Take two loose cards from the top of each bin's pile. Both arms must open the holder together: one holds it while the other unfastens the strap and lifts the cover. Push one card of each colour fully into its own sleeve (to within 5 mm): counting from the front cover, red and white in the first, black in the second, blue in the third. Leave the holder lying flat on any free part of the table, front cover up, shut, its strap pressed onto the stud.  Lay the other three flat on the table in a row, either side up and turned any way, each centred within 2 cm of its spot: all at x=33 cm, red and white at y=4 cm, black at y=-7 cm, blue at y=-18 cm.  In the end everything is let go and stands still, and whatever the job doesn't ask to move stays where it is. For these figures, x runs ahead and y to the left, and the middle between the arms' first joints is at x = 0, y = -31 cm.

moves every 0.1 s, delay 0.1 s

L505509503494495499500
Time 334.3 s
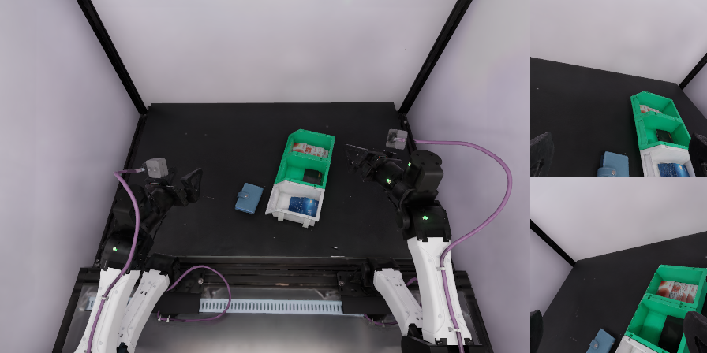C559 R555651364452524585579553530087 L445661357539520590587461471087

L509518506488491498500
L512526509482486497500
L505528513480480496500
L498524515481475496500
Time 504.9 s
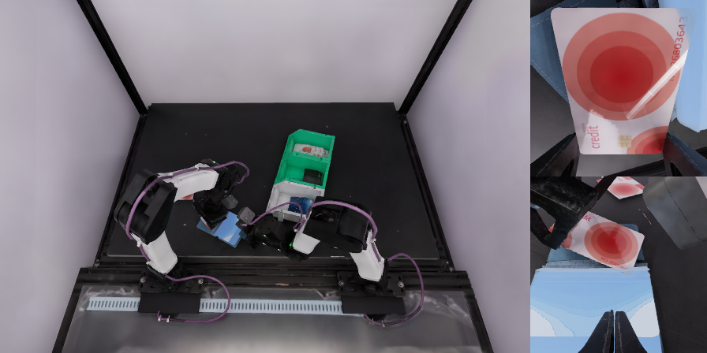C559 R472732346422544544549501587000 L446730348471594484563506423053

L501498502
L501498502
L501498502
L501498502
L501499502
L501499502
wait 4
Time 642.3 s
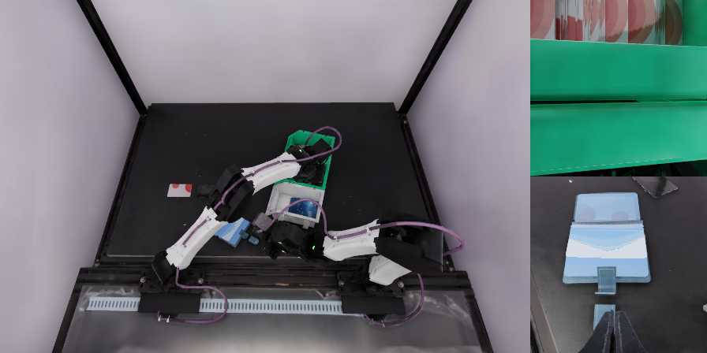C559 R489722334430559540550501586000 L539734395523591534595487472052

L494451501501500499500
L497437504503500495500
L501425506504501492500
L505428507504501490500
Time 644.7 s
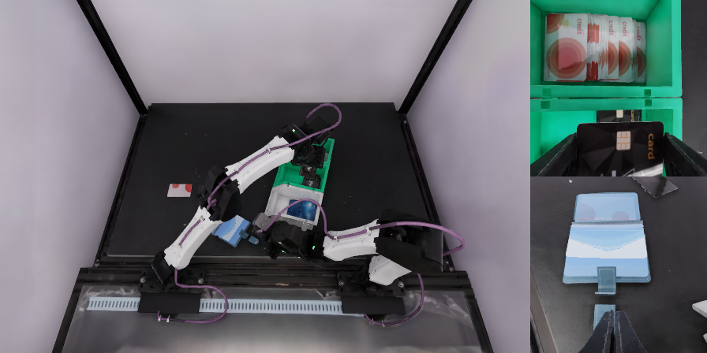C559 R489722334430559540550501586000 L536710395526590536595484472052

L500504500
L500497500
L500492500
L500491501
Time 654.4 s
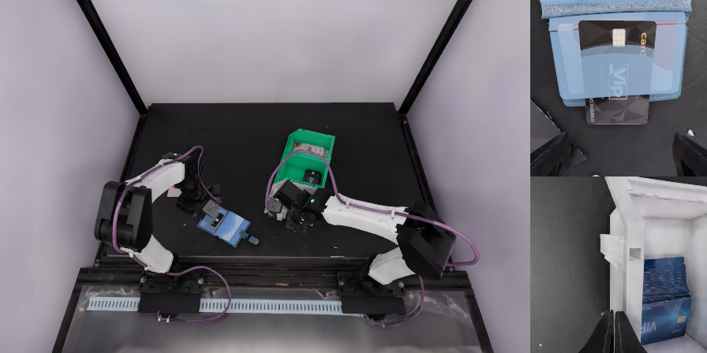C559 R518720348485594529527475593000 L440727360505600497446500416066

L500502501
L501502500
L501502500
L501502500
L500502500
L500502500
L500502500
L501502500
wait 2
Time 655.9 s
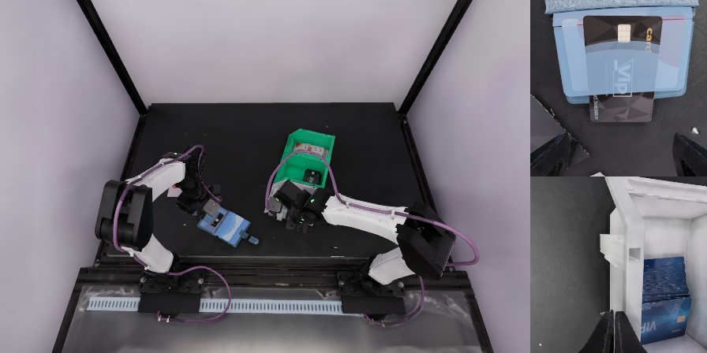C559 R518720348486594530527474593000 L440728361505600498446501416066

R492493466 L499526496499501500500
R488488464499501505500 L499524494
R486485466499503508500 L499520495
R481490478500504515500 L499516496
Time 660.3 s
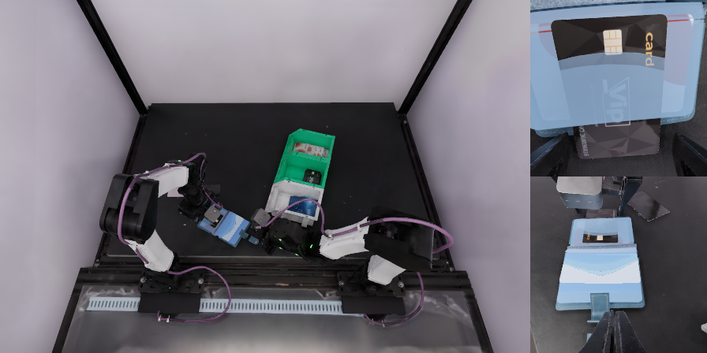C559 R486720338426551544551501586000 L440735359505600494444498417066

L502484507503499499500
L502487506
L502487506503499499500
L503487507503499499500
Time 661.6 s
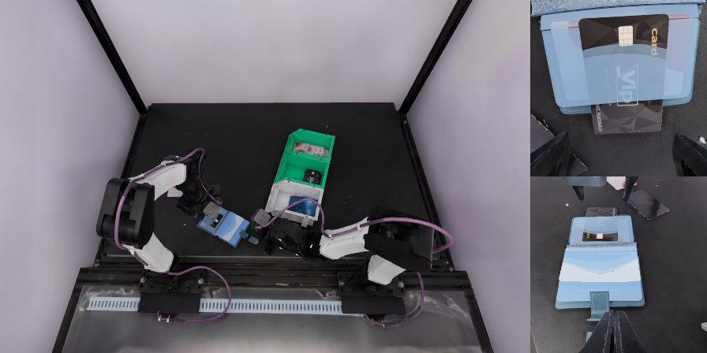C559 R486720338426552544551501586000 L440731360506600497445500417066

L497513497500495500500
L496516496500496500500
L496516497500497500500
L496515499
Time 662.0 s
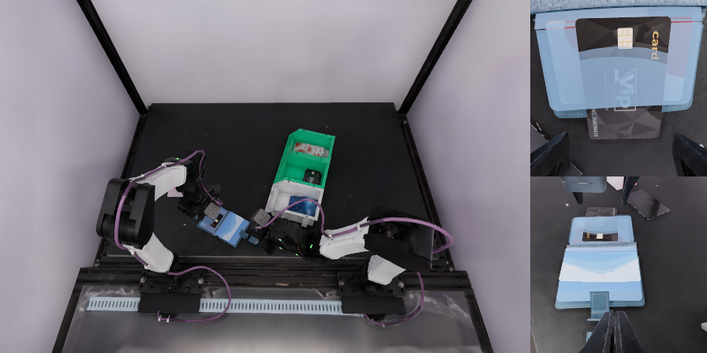C559 R486720338426552544551501586000 L440733359506600497447500415066

L497515500
L497517499
L497517498
L497515497
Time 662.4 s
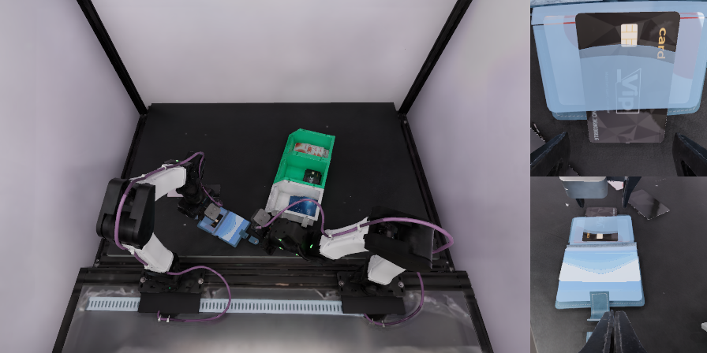C559 R486720338426552544551501586000 L440734360506600499448502415066

L497513498
L497511497
L497511497
L497511496
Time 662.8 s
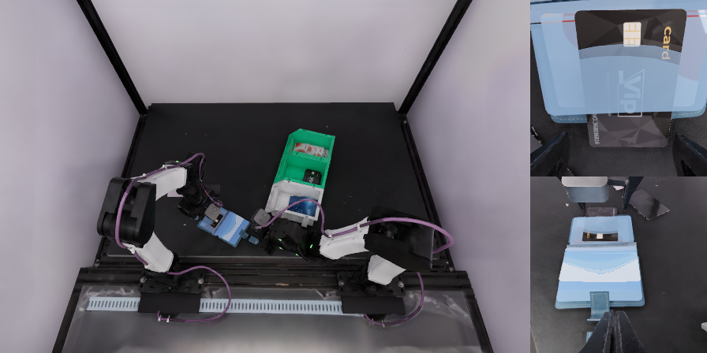C559 R486720338426552544551501586000 L440735360506600499448502415066

L497509496
L499505498
hold
hold
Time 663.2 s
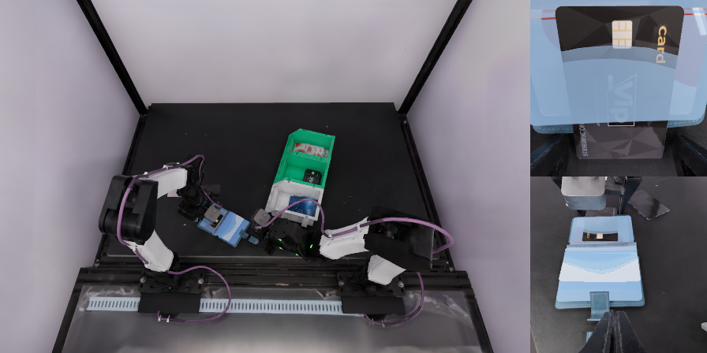C559 R486720338426552544551501586000 L439738359506600497448501414066

hold
hold
hold
L500500499500500500485
L500500499500500500485
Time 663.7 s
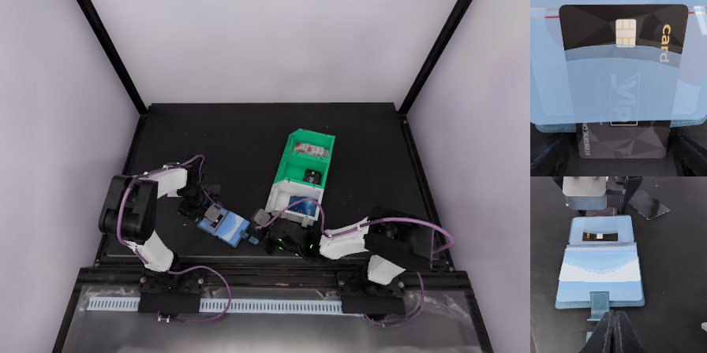C559 R486720338426552544551501586000 L439738360506600498448501414061

L500500499500500500490
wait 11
L500490499
L501481499
L502476498500495501500
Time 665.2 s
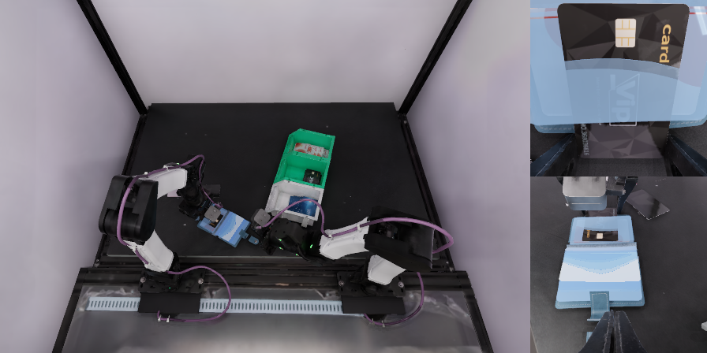C559 R486720338426552544551501586000 L439737359506600497449500414053

L503473499501491501500
L505476501502484502500
L506481502502479503500
L507485501502476504500
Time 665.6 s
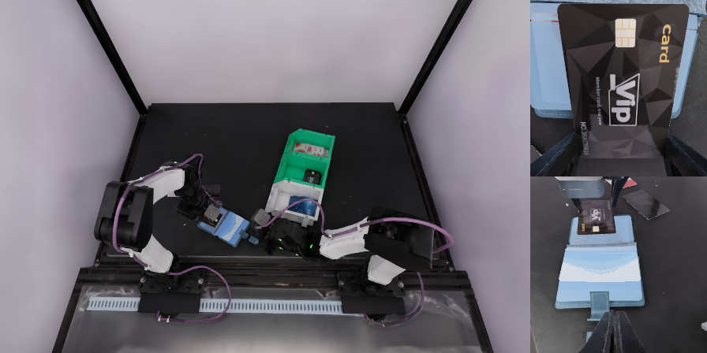C559 R486720338426552544551501586000 L439733357505600497460499408053

L505486501502473505500
R493506505501500501500 L504486501503472505500
R485511510501500502500 L503486501504471505500
R476517517502500504500 L503487500503471505500
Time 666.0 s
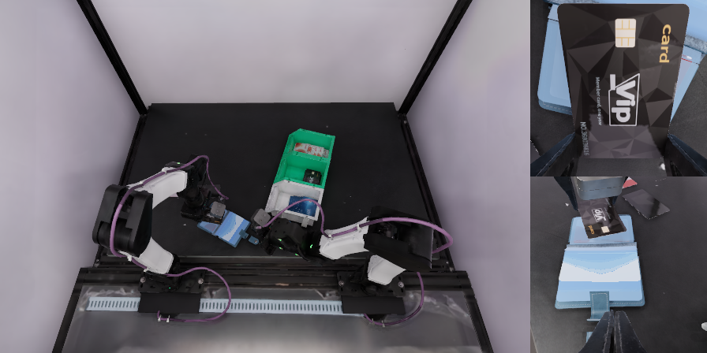C559 R486723338427553543551500586000 L441731356503600498484499401053

R468515523504500507500 L503489498503471506500
R461504526506500512500 L502490497502471506500
R460496527507500514500 L502491497502471506500
R469487521507500513500 L500492498502478505500
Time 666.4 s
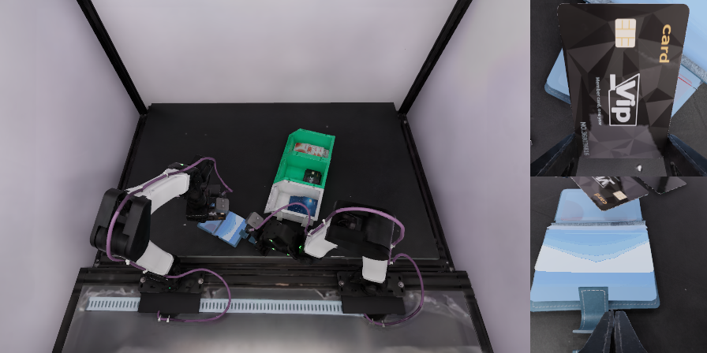C559 R480734342427554543551500586000 L443729354500600499510499401053

R477486516506500511500 L500491499503478505500
R484489512505500508500 L501491498503478505500
R486495511504500506500 L502490497503475505500
R488500511503500505500 L503490497503473505500
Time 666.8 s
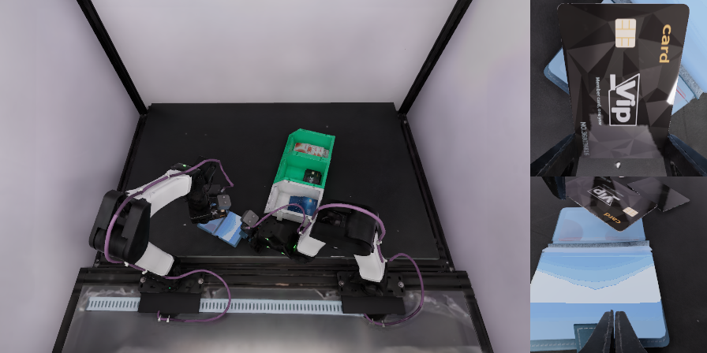C559 R476734344425549544550501586000 L443728353497600500531501405053

R489497510503500505500 L502490497503472505500
R491495509503500504500 L502490497503471506500
R493496508502500503500 L503491498503475506500
R494496508 L504493499502478507500
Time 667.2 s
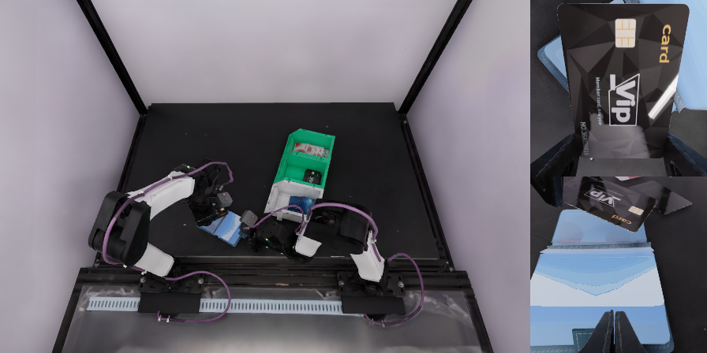C559 R475735344423547544550501586000 L444728350493600497554502416053

R494496508 L504496501502487507500
R494496508 L504499503501494507500
R494496507 L504501505500499507500
R496496505 L504502506499502507500
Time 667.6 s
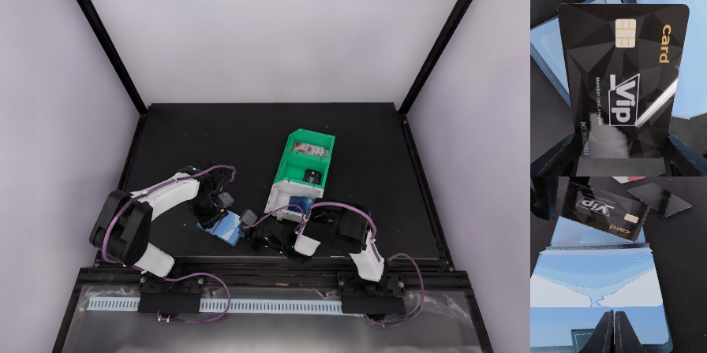C559 R474734345423546544550501586000 L445729347489599495563503422053

R497497503 L503499507500503506500
R499497501 L503496509502502504500
R499498500 L502494510503502503500
L502493510503501503500
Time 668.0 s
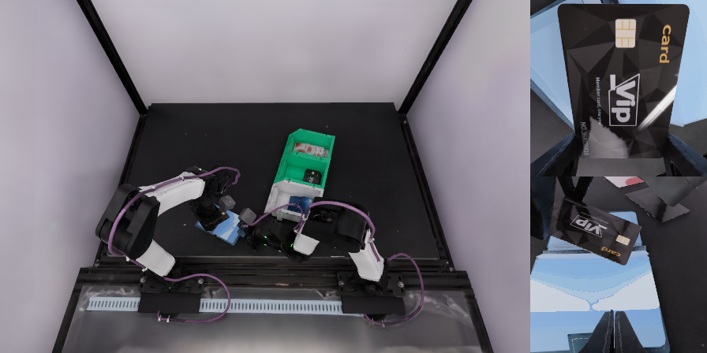C559 R473734346423545545550501586000 L446731347486599492562503421053

L502493510503502503500
L502493510503502502500
L502495509503502502500
L500498505
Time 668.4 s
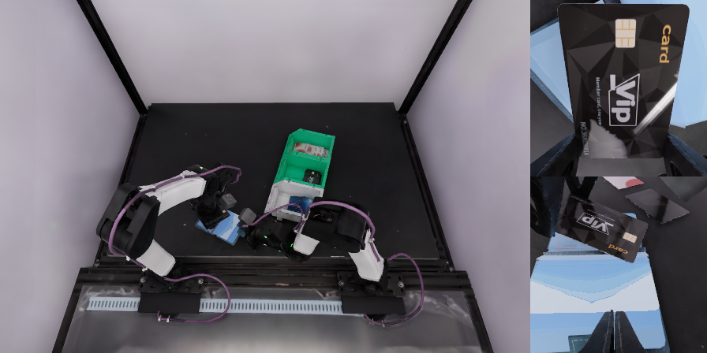C559 R473734346422544545550501586000 L446729349485599495561506421053

hold
hold
hold
hold
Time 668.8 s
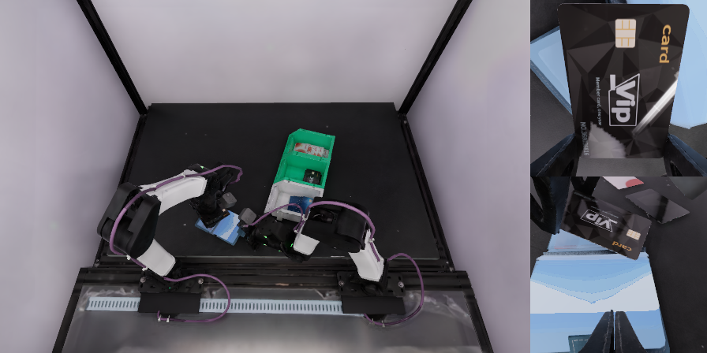C559 R473734346422544545550501586000 L446729349483598495560507420053

hold
R499496501500499500500 L499500502500499499500
R498493502500498500500 L497501503
R497493502 L497502503500498500500
R495493504 L496503504
R494494506 L495503506499498500500
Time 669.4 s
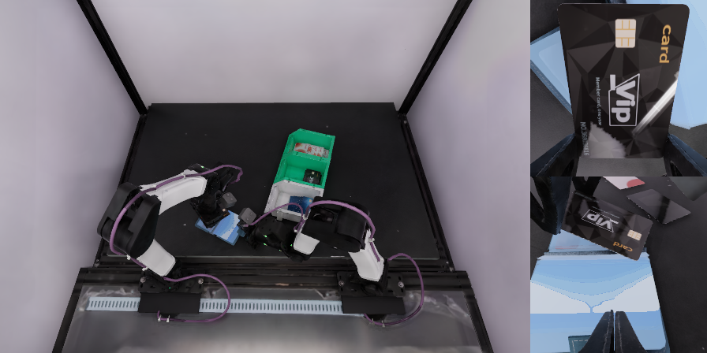C559 R473734347422544544549501587000 L446729349483598495560507420053

R494496506 L495503507
R497501504 L496501506
R499507502 L497501504
R501509500499499497500 L497500503
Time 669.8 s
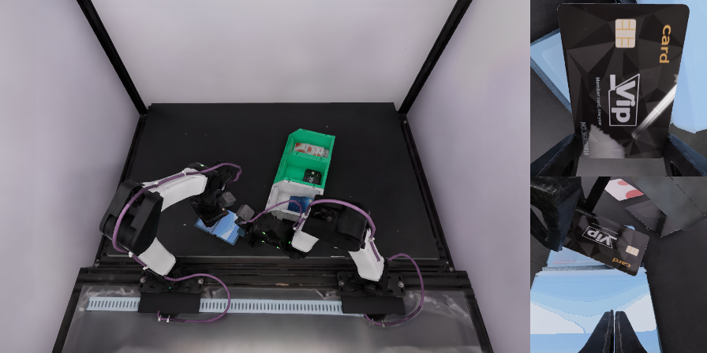C559 R471732348421542544549502587000 L445730350482598494562506422053

R501508500499499497500 L497500503
R501506500 L497501503
R500505500 L498501503
R500505500 L500500502
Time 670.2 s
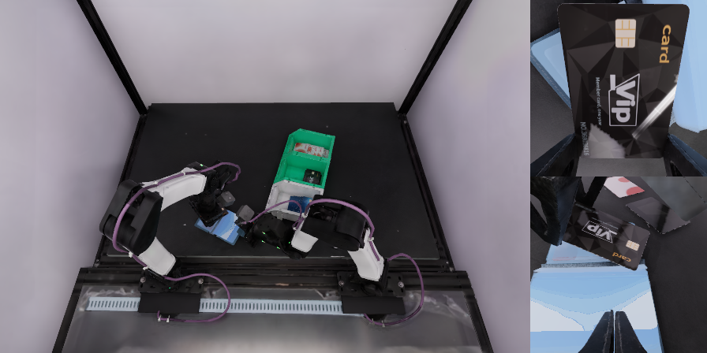C559 R471733348421543544549502587000 L445730350482598494562506422053

R500505500 L501500502
R501505500
R502506500
R502506500
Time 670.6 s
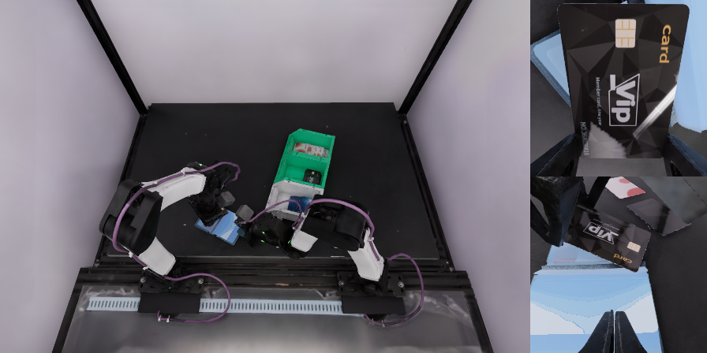C559 R471733348421544543549501587000 L445730351483598494561506421053

R501504500
R501504499
R502504499
R502503499
R502503499
R502503499
R502503499
R502503499
R502503499
R502503499
R502503499
R502503499
R502503499
R502503499
R502503499
R502503499
R502503499 L498501501
R502503499 L496502502
R502503499 L497502501
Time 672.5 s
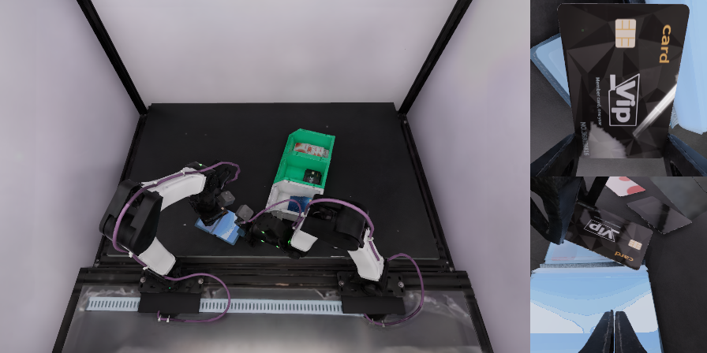C559 R471733348421544543548501587000 L444730351483598494562506422053

R502503499 L498502501
R502503499
R502503499
R502503499
R502503500 L500502499
R502502500
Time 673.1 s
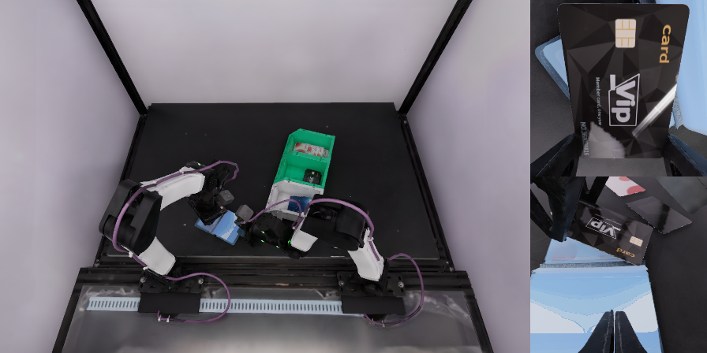C559 R471733348421544543548501587000 L444730352483598495562506422053

R502503499 L499501499
R501502499 L499501498
R501502500 L499501498
R501502500 L499501498
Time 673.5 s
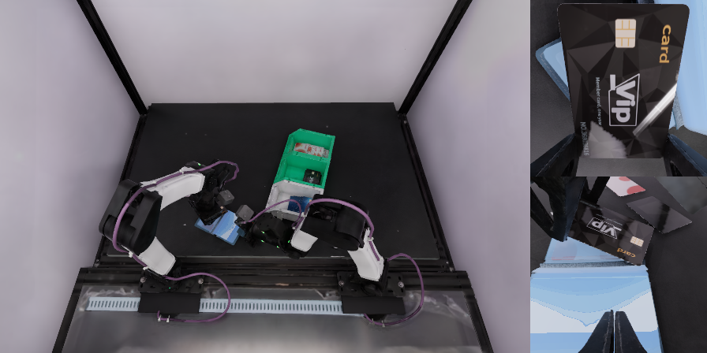C559 R471733348421544543548501587000 L444730352483598495562506422053

R501502500 L499501498
R501502500 L499501498
R501502499 L499501498
R501502500 L499501498
R501502500 L499501498
R501502500 L499501498
R501502500 L499501498
R501502500
R501502499
R501502500
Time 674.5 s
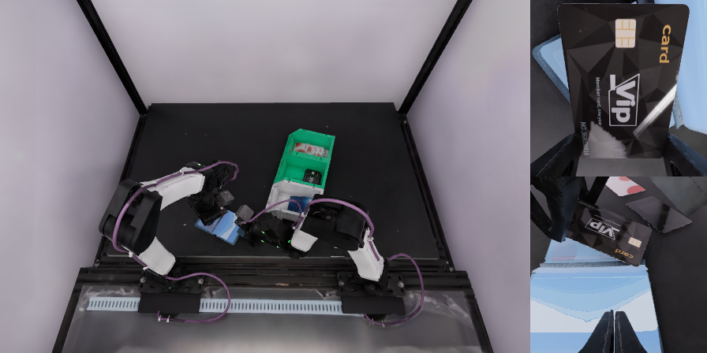C559 R471733348421544543548501587000 L444730351483598494562506421053

R501502500
R501502500 L500502500
R501502500 L501503499
R501502499 L501503500
R501502500 L501502501
R501502500 L501501501
R501502500
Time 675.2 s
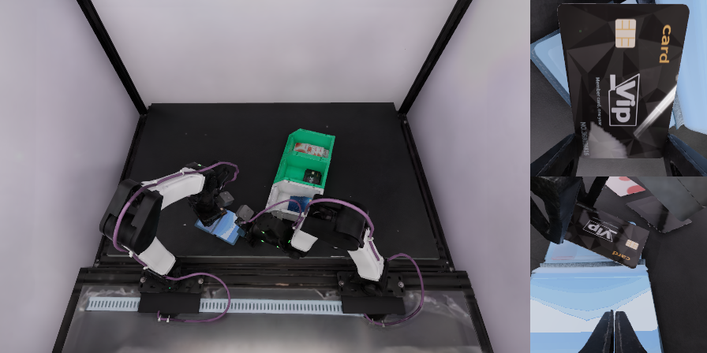C559 R471733348421544543548501587000 L444731351483598494562506421053

hold
hold
hold
L501501501
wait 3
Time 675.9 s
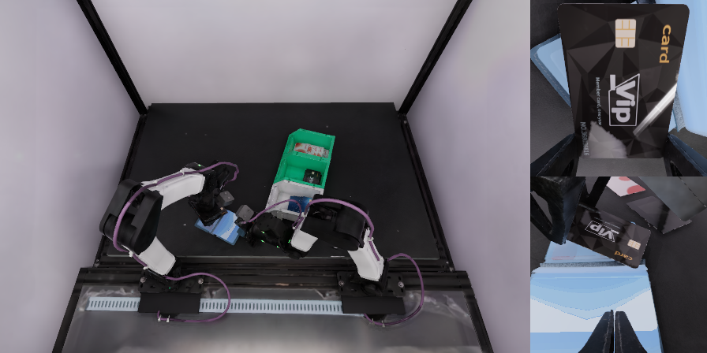C559 R471733348421544543548501587000 L444731351483598495562506421053

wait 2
L501501499
L503501498
L504501497
L505501497
L506501496
L507501495
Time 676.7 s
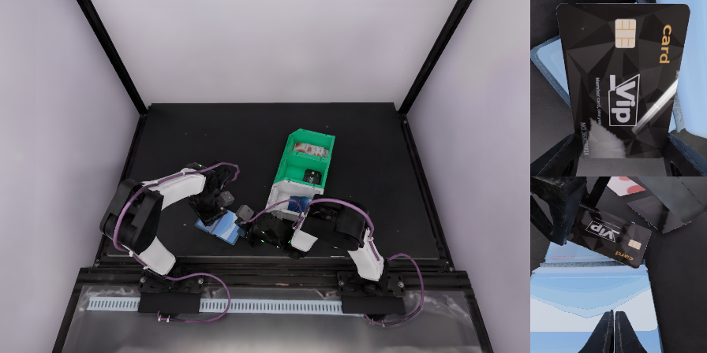C559 R471733348421544543548501587000 L444731351482598495562507422053

L508501495
L508501494
L506500496
L504500496
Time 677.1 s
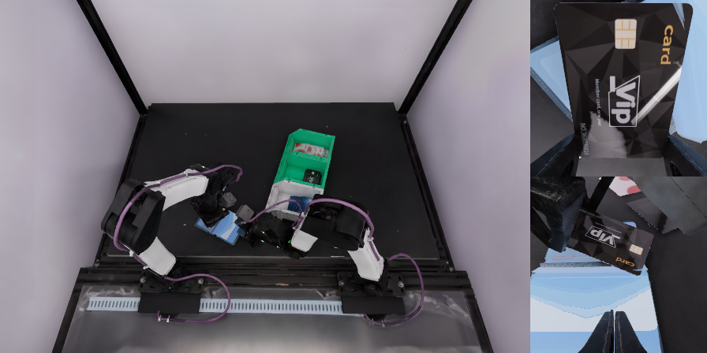C559 R471733348421544543548501587000 L446732350482598495562508422053

L503500497
L503500497
L503500497
L503500497
L503500497
L503500498
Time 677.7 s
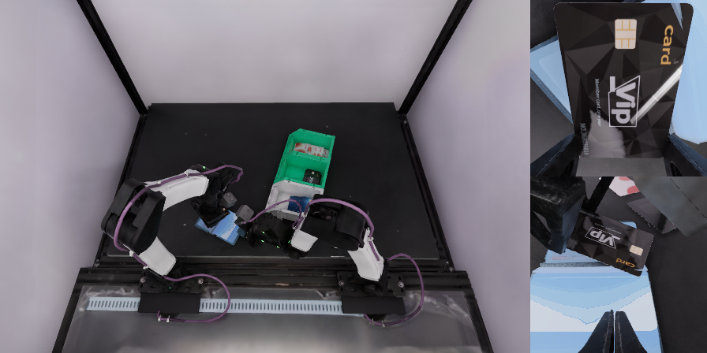C559 R471733348421544543548501587000 L446732350482598495562508422053

L502500498
L502500498
L502500498
L501500499
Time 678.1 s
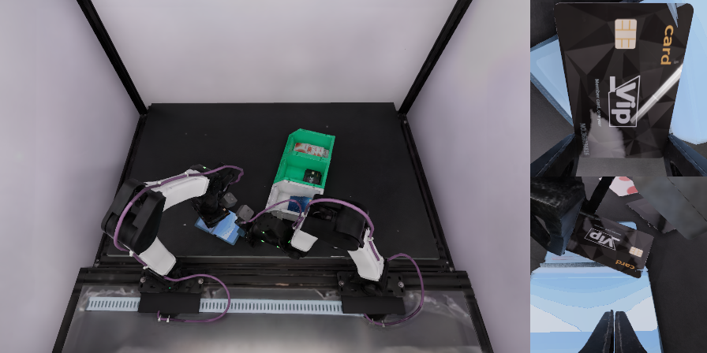C559 R471733348421543543548501587000 L446732350482598495562508422053

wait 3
L500498500
L500496500
L500496500
L499496500
L499496500
L499496500
L499496500
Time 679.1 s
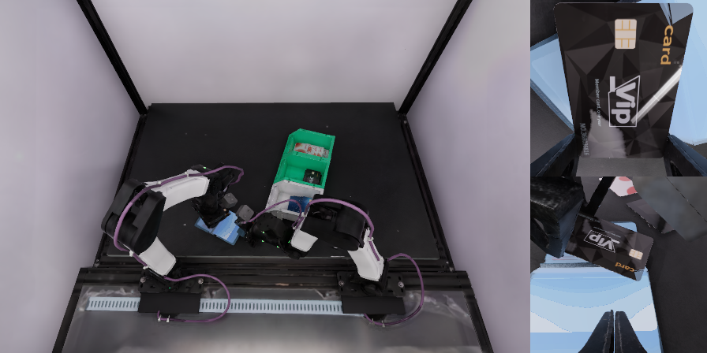C559 R471733348421543543548501587000 L447732350483598494562506422053

L499496500
L499496500
L499496500
L499496501
L500496502
L500496503
L501497504
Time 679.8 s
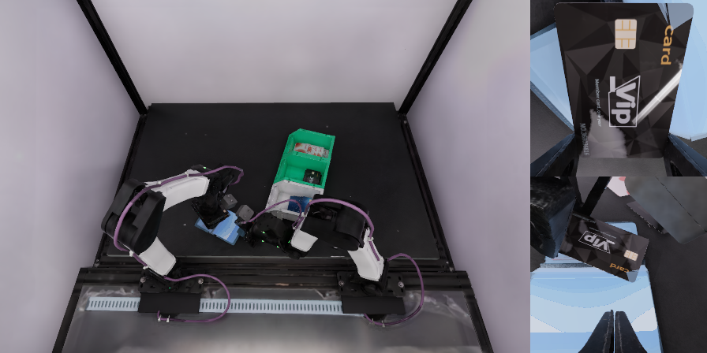C559 R471733348421543543548501587000 L446732348482598492562505422053

L501497505
L502498506503500499500
L502498506503500499500
L502498505
L502498505
L502499505
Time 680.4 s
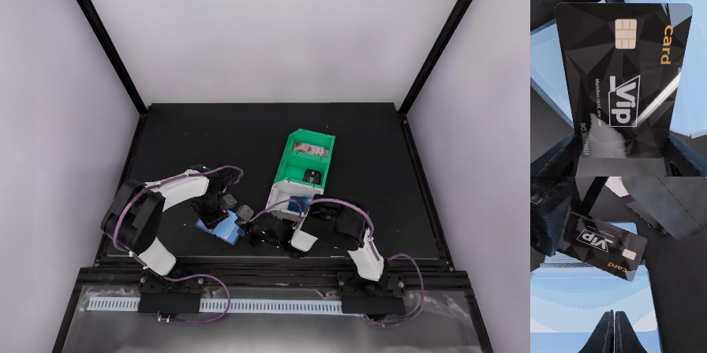C559 R471733348421543543548501587000 L446731349482598493562506422053

L502500504
L501501503
L501501502
L501501502
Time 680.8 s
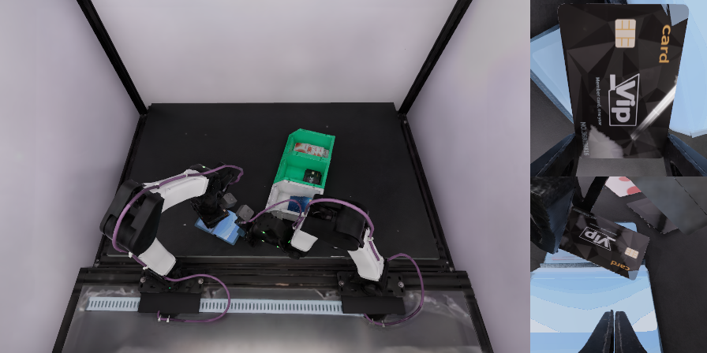C559 R471733348421543543548501587000 L446731349482598494562506422053

L502501502
L501501501
hold
hold
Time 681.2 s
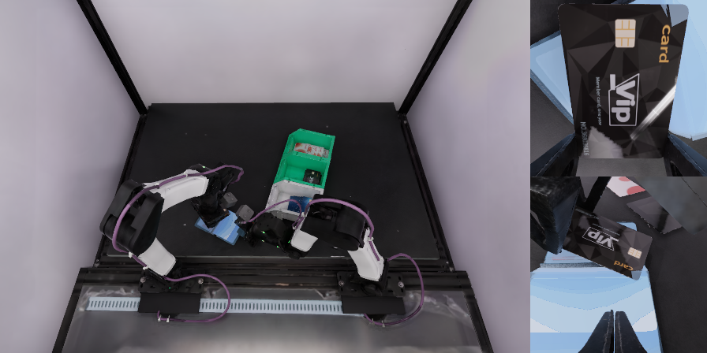C559 R471733348421543543548501587000 L447731350483598495562507422053

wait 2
L500503499500500499500
L500505498502500498500
L501507497503500496500
L502508495503500495500
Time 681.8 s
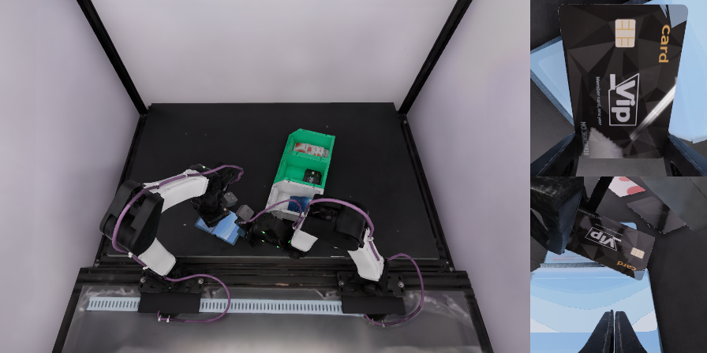C559 R471733348421543543548501587000 L447731350484599497562508422053

L503509494503500494500
L505509493503501494500
L504508493502501495500
L503507493500500496500
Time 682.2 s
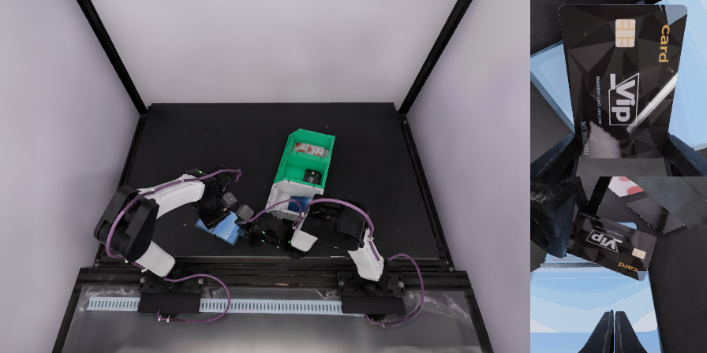C559 R471733348421543543548501587000 L447732350488599503562509422053

L502507493498500497500
L501507493497500498500
L502507493497500498500
L502507492497500498500
L502506493497500498500
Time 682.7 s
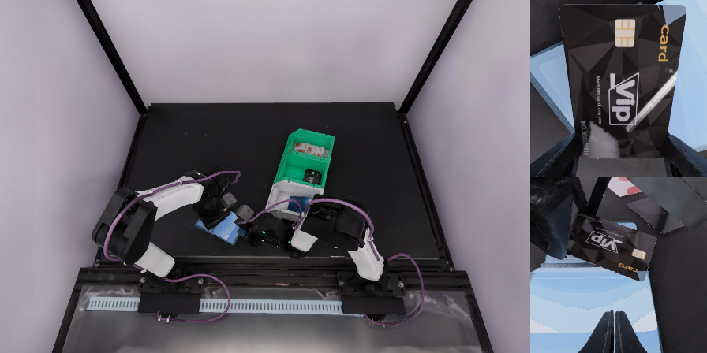C559 R471733348421543543548501587000 L447732350489599503563509423053

L501505493
L500503495
L499502496
L499501497
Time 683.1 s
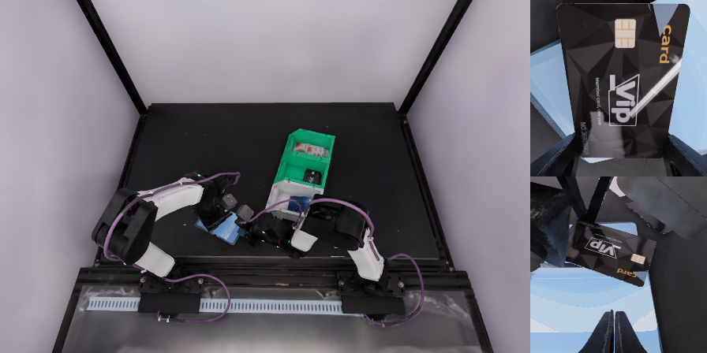C559 R471733348421543543548501587000 L448733349491600502563507423053

L499500498
L499500498
L498500498
L498500499
L498500499
L498500499
L498500499
L498500499
L498500499
L498500499
L498500499
L498500499
L498500499
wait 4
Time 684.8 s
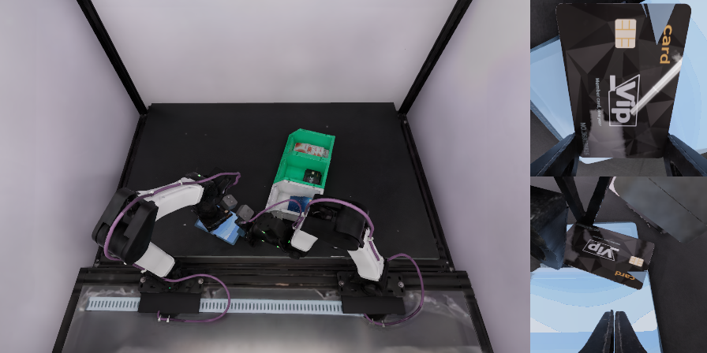C559 R471733348421543543548501588000 L448733348491600500563506422053

hold
L501499503
L501499503
L501499503502500500512
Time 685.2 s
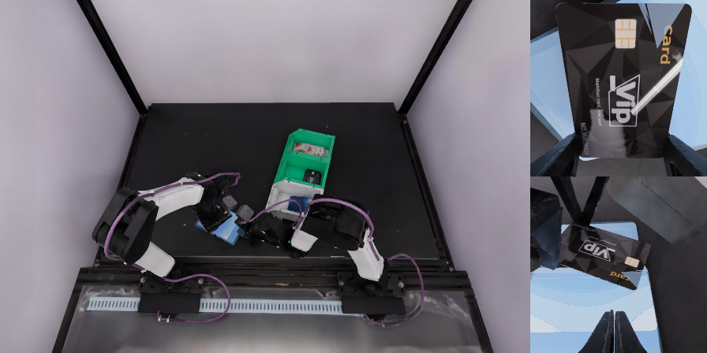C559 R471733348421543543548501588000 L448733348491600500563506422053

L500499503502500500512
L500500503502500500508
L501500503
L501500503
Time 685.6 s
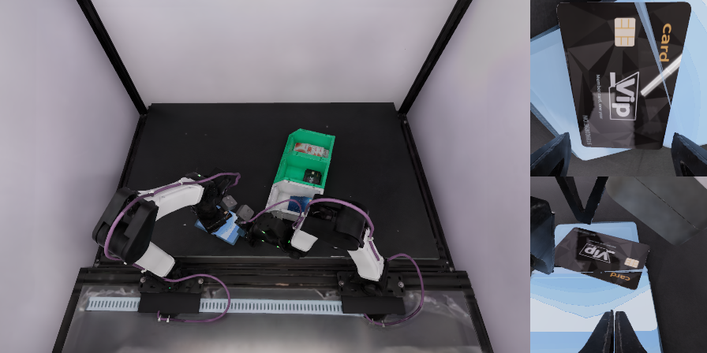C559 R471733348421544543548501588000 L448733348491600500563506422064

L501500503
L501500503
L501500503
L501499503
L501498502
L500490501
L500482501
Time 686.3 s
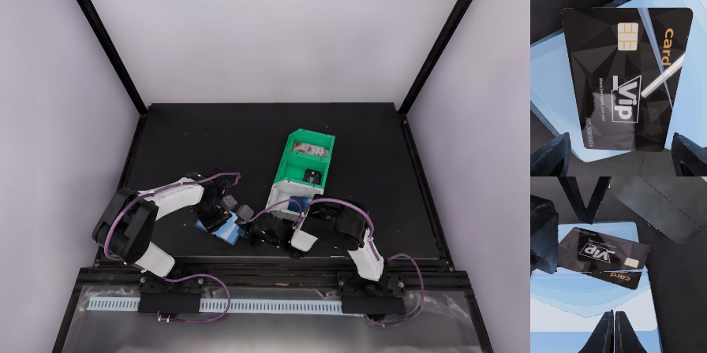C559 R471733348421544543548501588000 L448733348491600501563506422064

L497482504501494500484
L494484507502489500484
L490492507502483500472
L486497508502479500481
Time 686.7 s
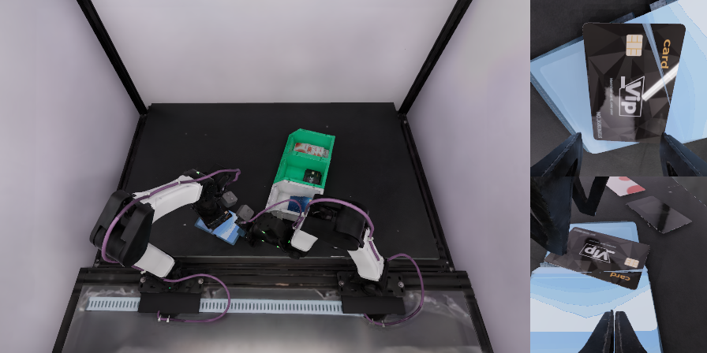C559 R471733348421544543548501588000 L448730350492600503566507425042

L485498510502477500470
L486499512503476500481
L489501512503478500477
L491504513504479500488
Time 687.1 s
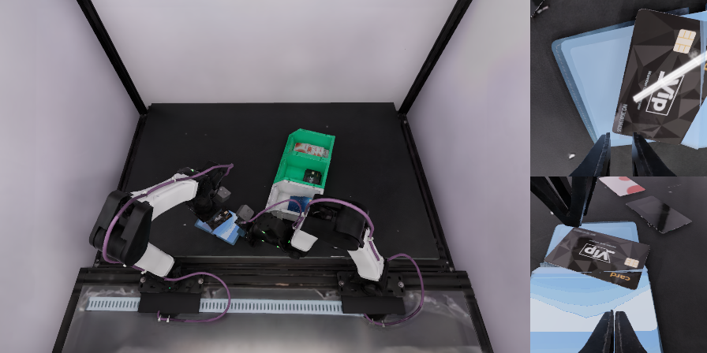C559 R471733348421544543548501588000 L444730352491600503579509439005

L494507510503484500500
L495510508502489500500
L496511504500493500500
L496513501499494500500
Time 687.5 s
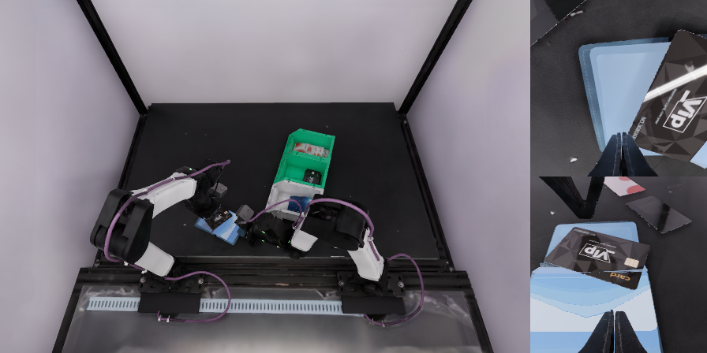C559 R471733348421544543548501588000 L444731355491599505584510446000

L495514498499495501500
L495515497499495501500
L495513496498496501500
L495510497498496501500
